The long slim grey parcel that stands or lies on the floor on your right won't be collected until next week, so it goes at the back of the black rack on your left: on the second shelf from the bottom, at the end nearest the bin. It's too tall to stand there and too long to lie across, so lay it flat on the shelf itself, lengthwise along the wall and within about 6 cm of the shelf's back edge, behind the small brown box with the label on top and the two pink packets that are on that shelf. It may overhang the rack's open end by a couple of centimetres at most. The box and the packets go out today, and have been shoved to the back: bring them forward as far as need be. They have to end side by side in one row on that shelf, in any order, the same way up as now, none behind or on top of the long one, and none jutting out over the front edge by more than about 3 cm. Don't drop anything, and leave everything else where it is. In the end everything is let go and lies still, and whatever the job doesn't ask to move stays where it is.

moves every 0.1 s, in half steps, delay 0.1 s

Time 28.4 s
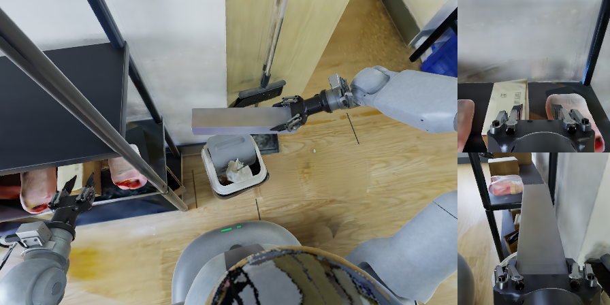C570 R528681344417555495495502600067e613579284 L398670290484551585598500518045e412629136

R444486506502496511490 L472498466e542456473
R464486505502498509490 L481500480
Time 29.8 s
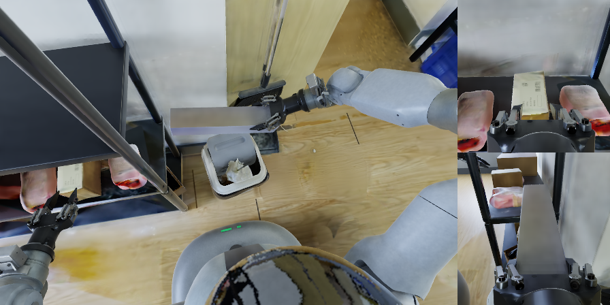C570 R515681345414550492491501600067e609583290 L391669281484551584598500519045e423623130

R491484504
R489484504
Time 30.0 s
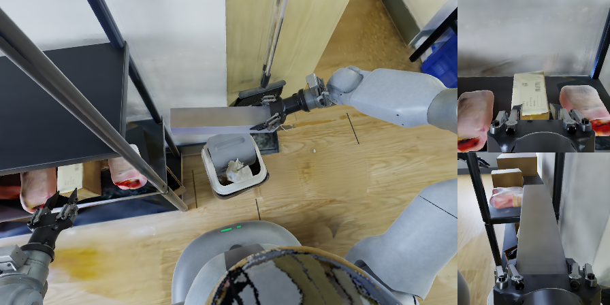C570 R515680345414550492491501600067e609583290 L391669281484551584598500519045e423623130

R493488503
R498494502
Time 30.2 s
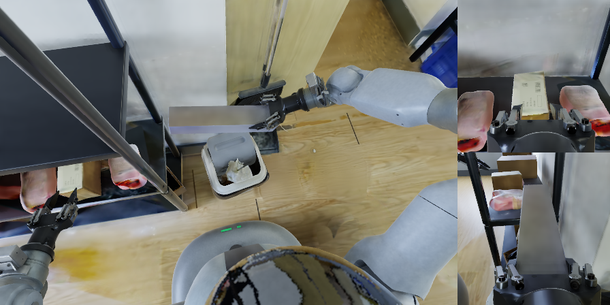C570 R514679345413549492491501600067e610583290 L391669281484551584598501519045e423623130

hold
hold
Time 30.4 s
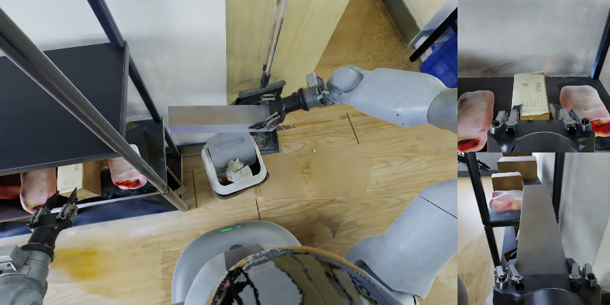C570 R514679345413549492491501600067e609583290 L391669281484551584598501519045e423623130

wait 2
R470500498504500499490
R442500495509500496490
R423502485509498496490
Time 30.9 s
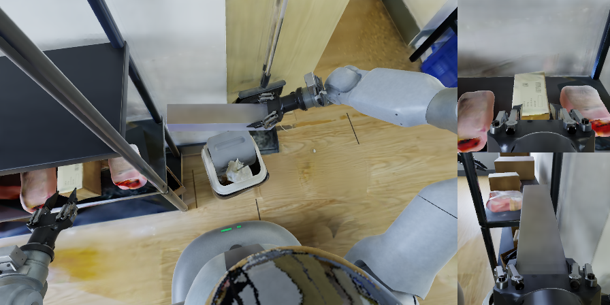C570 R510679346413549494493498600067e608582291 L390669281483551584598501519045e423623130

R426504482509498496490
R428508484509498496490
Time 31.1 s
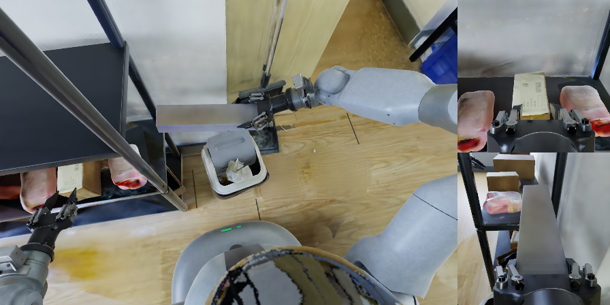C570 R503678345414550496493495600067e604580292 L390669281483551584598501519045e423623130

R428508482509496494490
R426506484509498494490
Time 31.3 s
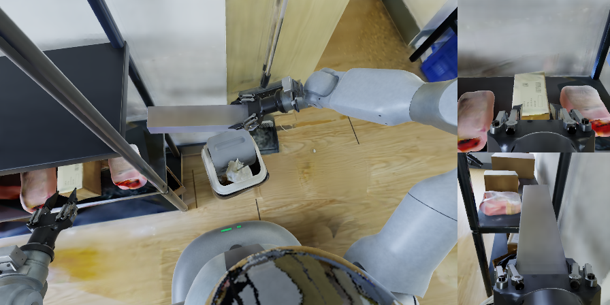C570 R496679345414551498492491599067e599578293 L390669281483551584598501519045e423623130

R428506484509498494490
R428506484509498496490
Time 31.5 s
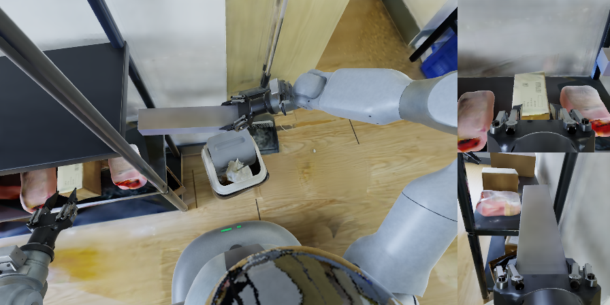C570 R489679344415553500492488599067e594577294 L390669281483551584598501519045e423623130

R427506486509498496490e455494512
R428508484507498495490
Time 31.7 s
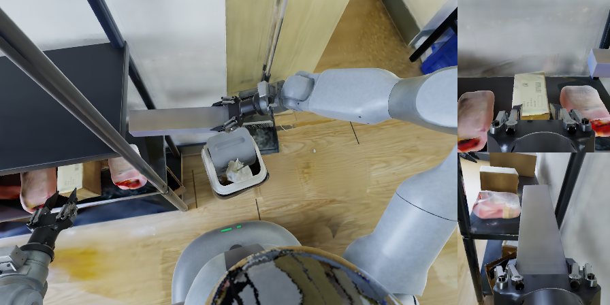C570 R481679343416554502492484598067e589575294 L391669281483551584598501519045e423623130

R426506484507498495490
R425504486507498497490
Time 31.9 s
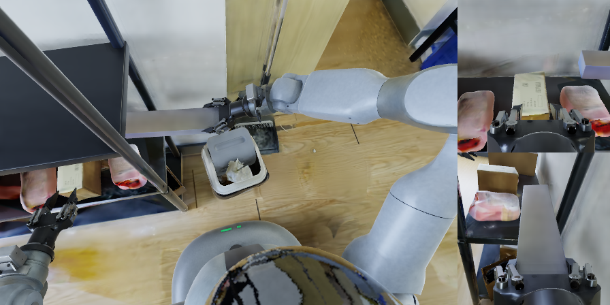C570 R474680342417555503492482598067e585575295 L391669281483551584598501519045e423623130

R427504486507498497490
R429504490e470516519
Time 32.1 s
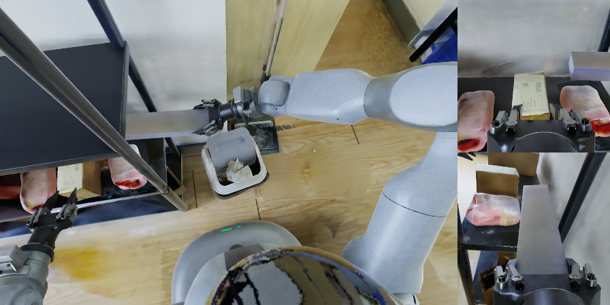C570 R467680341417556504491480598067e580575296 L391669281483551584598501519045e423623130

R429502490e477526522
R427498490
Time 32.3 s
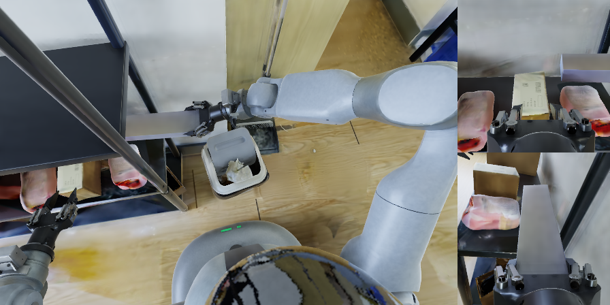C570 R460681340418557504491479597067e576576298 L391669281483551584598501519045e423623130

R424496492502498500490
R427500490
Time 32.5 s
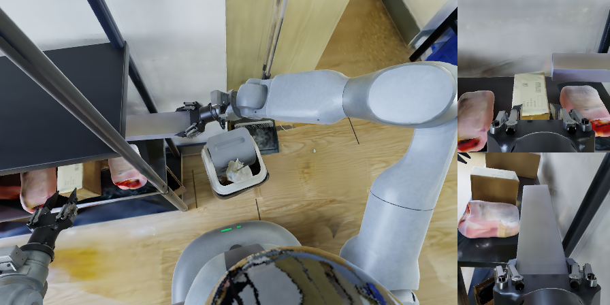C570 R451680338418556504491480597067e572578300 L391669281483551584598501519045e423623130

R426502492e475536526
R426500494502498500490e482544529
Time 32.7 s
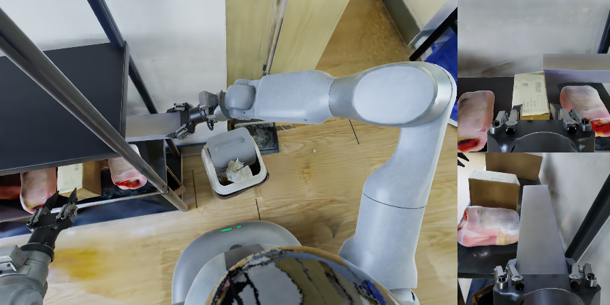C570 R446681338418557504490479597067e569580301 L391669281483551584598501519045e423623130

R424494492
R423492496
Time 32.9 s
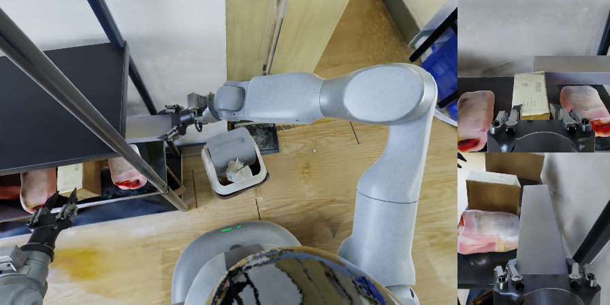C570 R439681337418557503490480597067e567584304 L391669281483551584598501519045e423623130

R426500492502498500490e466540520
R426506494e469552525
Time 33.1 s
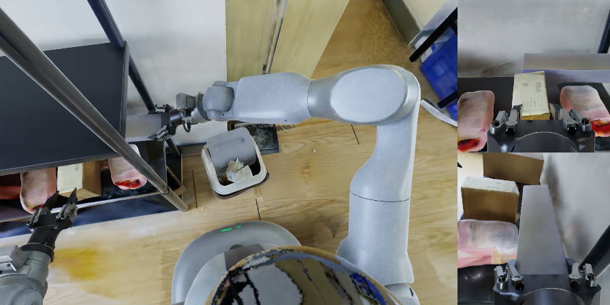C570 R432681336418557503489479597067e562587305 L391669281483551584598501519045e423623130

R423500496500498502490
R423500498
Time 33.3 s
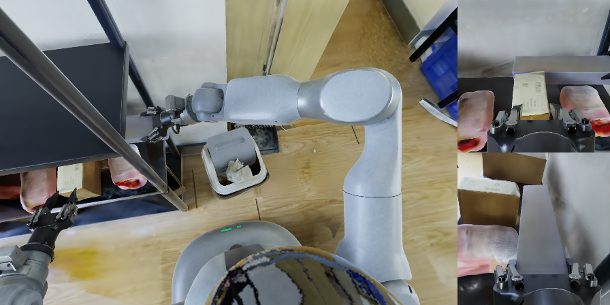C570 R425682335418557503489480597067e559591307 L391669281483551584598501519045e423623130

R425506498502496500490e456552516
R434518506e464568520
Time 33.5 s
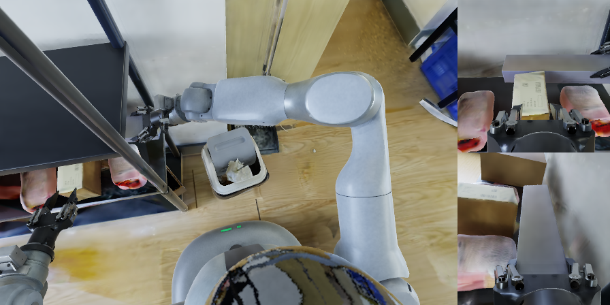C570 R416683335418557502487479597067e553597309 L391669281483551584598501519045e423623130

R442518515500498502490
R462508515
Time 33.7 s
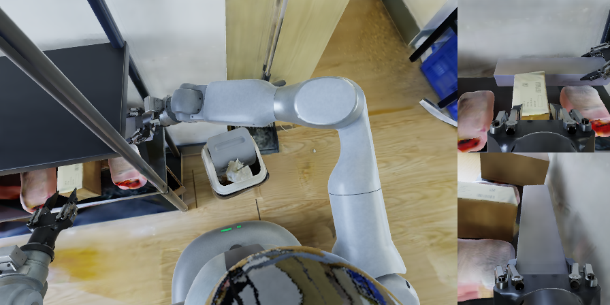C570 R411685335418557501487480597067e551601310 L391669281483551584598501519045e423623130

R475516514e491552513
R479522512502498500490e499562516
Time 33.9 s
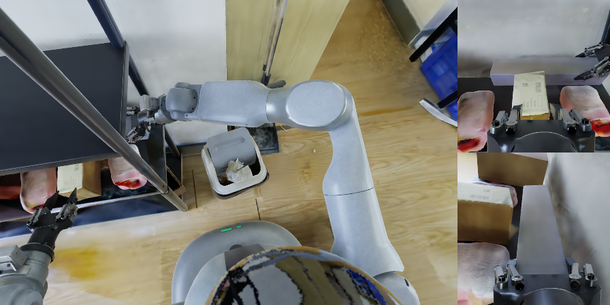C570 R408686337418557501486479597067e548606311 L391669281483551584598501519045e423623130

R484518509
R490510510
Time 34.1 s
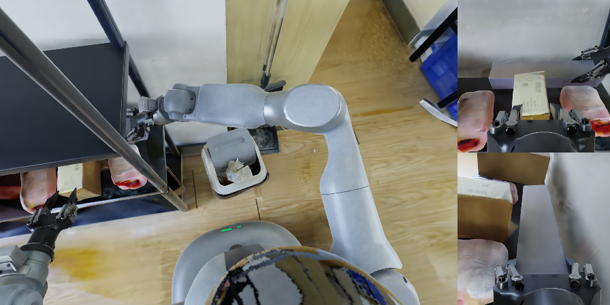C570 R407689337418557500485479597067e548611312 L391669281483551584598501519045e423623130

R495514505
R498520500e507536507
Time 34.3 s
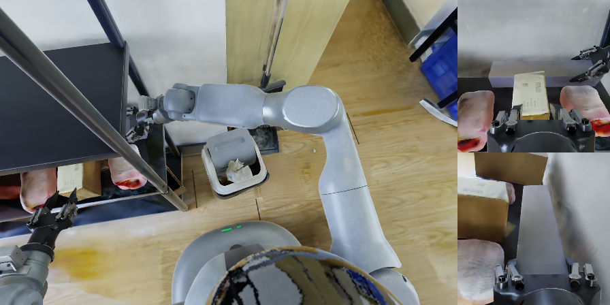C570 R406690339418557500486479597067e548614313 L391669281483551584598501519045e423623130

R498510500e511536508
R498504502
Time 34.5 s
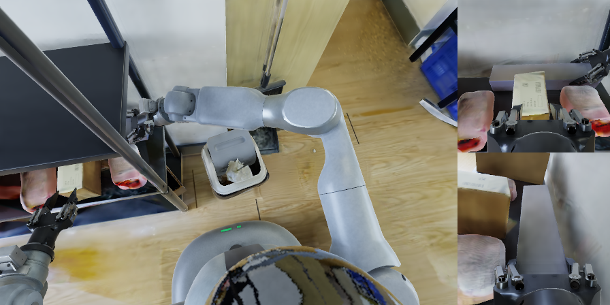C570 R406692338418557500485479597067e548617313 L391669281483551584598501519045e423623130

R495504503
R497514504
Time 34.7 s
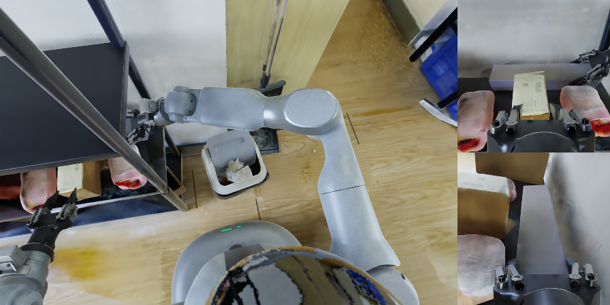C570 R406693338418557500486479597067e549619314 L391669281483551584598501519045e423623130

R498516502e503532505
R500512500e506528503
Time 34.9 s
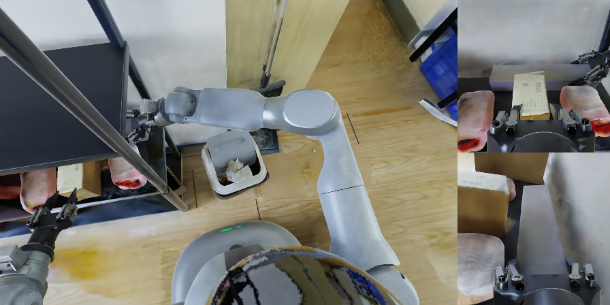C570 R406694339417557500485478597067e549621314 L391669281483551584598501519045e423623130

R500506500
hold
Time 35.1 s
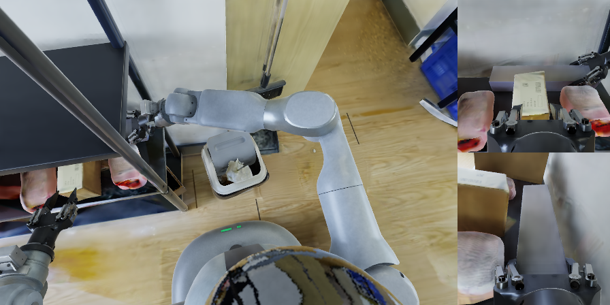C570 R406694339417556500486479597067e550623314 L391669281483551584598501519045e423623130

hold
hold
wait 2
